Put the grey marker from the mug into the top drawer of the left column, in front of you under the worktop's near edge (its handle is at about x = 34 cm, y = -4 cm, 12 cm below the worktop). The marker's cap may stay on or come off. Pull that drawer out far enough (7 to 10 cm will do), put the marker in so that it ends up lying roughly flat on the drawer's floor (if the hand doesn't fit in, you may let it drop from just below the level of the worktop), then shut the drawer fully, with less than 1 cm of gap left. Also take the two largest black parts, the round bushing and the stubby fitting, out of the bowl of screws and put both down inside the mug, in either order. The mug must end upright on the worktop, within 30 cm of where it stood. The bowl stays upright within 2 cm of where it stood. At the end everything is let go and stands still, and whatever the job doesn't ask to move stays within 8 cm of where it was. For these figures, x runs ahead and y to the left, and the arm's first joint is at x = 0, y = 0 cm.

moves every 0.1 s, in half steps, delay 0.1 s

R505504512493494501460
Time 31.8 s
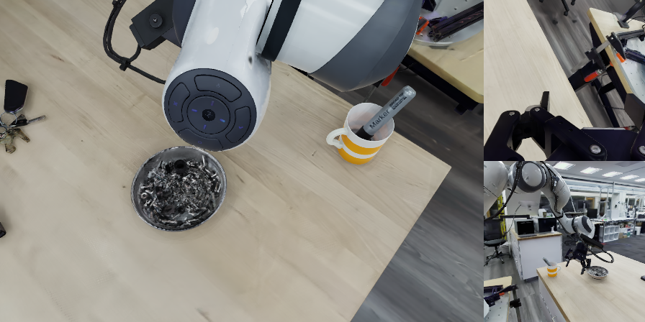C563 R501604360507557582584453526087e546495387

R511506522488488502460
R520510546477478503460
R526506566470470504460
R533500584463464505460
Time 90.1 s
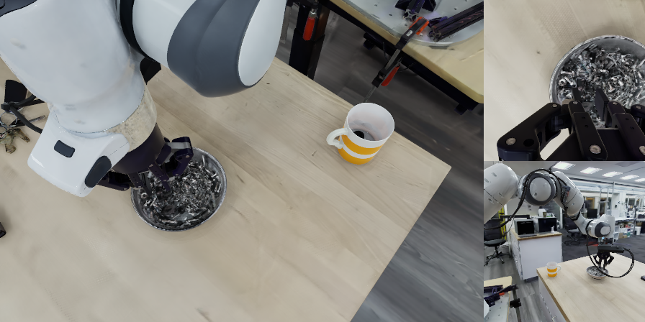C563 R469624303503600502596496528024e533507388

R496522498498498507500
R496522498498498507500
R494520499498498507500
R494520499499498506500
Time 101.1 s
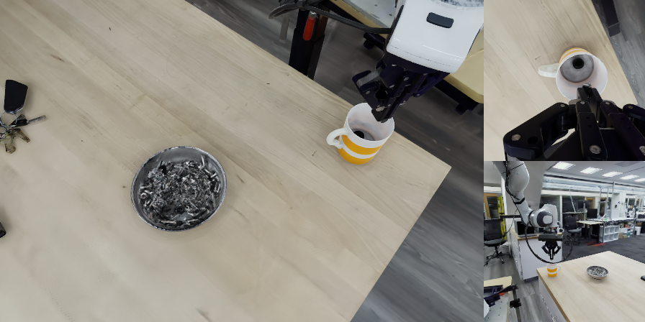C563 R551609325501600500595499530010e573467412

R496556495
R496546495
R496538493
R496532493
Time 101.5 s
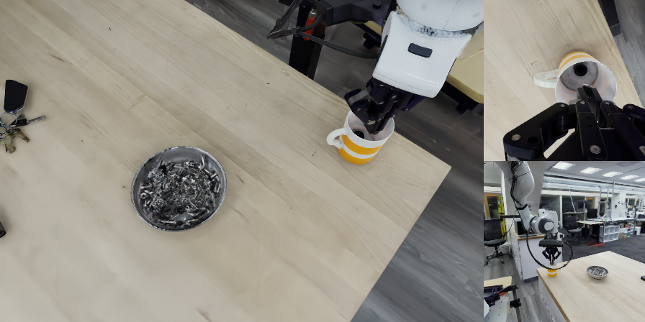C563 R551617326502600500595498531010e569470407

R496524493
R495522494
R495520494
R495518494
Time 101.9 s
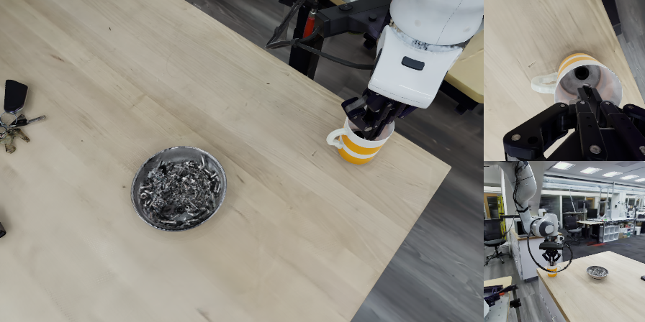C563 R551621326502600500595498531010e567472404

R495516494
R495516494
R495512494
R495508494
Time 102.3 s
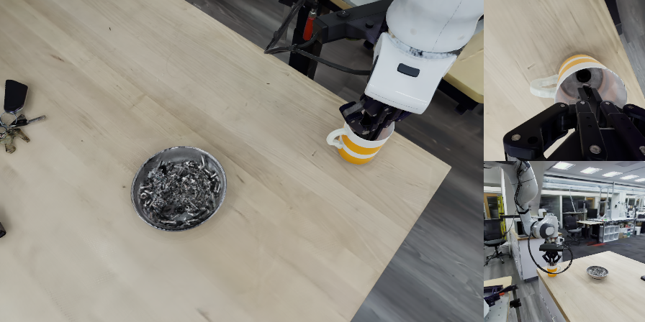C563 R551624326502600500595498531010e566473403

R496504493
R496502493
R498500494
hold
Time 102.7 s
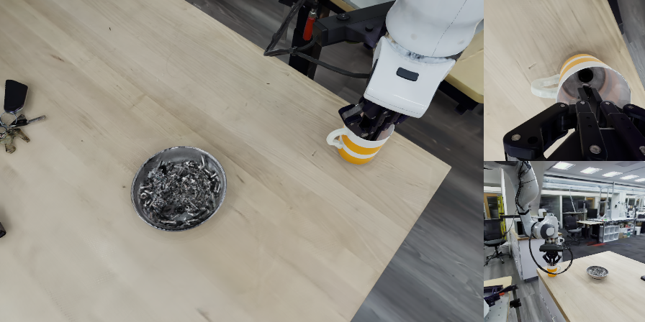C563 R550624325501600500595499530010e565474402

hold
hold
hold
hold
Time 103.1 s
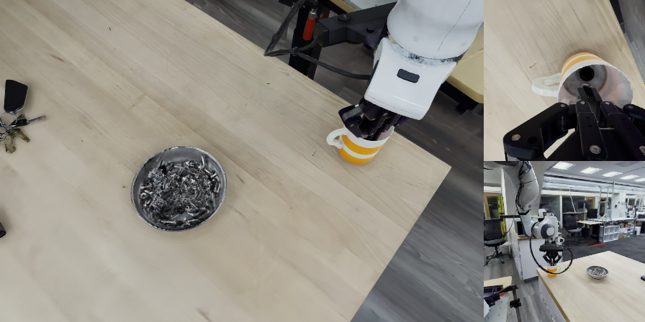C563 R550624325501600500596499530010e565474402

R500500503500500500514
R500500503500500500509
R500500503500500500509
hold
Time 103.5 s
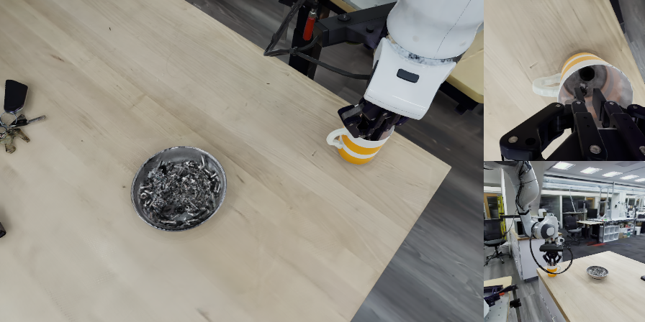C563 R550624325501600500596500529018e565474402

hold
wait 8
R501484502
R501468502
R500424503
